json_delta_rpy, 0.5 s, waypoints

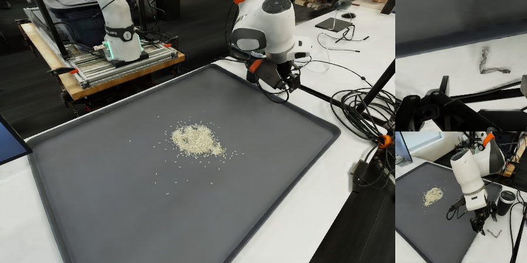R 646 355 37, 9 49 -87, -98 20 1, 88. Camera 924 -352 454, -52 47 -72, 65 76 3

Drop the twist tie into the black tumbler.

{"arm": {"position": {"x": -5.9, "y": -1.1, "z": 3.8}, "rotation": {"roll": 0.1, "pitch": -0.6, "yaw": -0.5}}}
